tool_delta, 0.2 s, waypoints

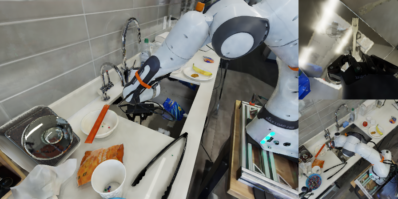R -35 645 613, 0 99 -12, -99 -2 -12, 37. Camera 677, 3 60 80, 100 -6 0

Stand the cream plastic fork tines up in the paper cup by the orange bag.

R498504520499500498501
